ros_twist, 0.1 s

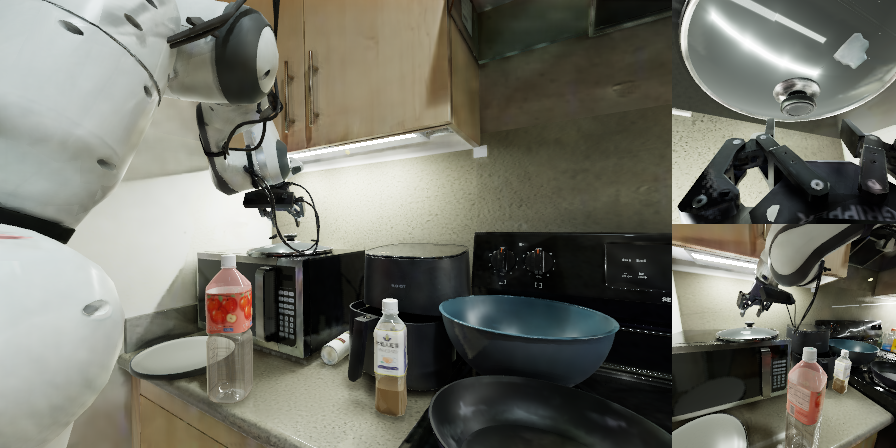R 751 354 318, 63 25 -73, -37 93 1, 71. Camera -39 -291 316, 86 51 0, 51 -86 -1

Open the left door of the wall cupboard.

twist: {linear: {x: -0.156, y: -0.033, z: 0.141}, angular: {x: 0.01, y: -0.55, z: -0.25}}
gripper: {position: 0.071}
